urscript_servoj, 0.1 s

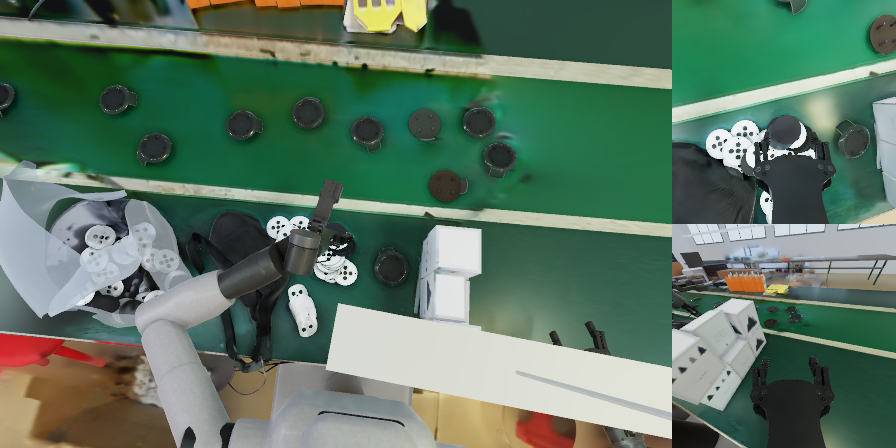R joints -41 17 71 -120 32 27 71, 253 -441 207, 89 35 -29, 36 -93 -3, 72. L joints -50 37 60 -108 -130 42 77, 440 81 62, 35 -18 -92, -23 -97 11, 71. Camera 222 43 1205, 20 3 -98, 11 -99 -1
servoj([-0.7240, 0.2916, 1.2369, -2.0902, 0.5554, 0.4761, 1.2466]) # right
rq_move(0) # right
servoj([-0.8719, 0.6512, 1.0486, -1.8768, -2.2634, 0.7289, 1.3423]) # left
rq_move(4) # left

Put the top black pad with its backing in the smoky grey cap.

servoj([-0.8813, 0.6520, 1.0642, -1.8704, -2.2634, 0.7240, 1.3317]) # left
rq_move(0) # left
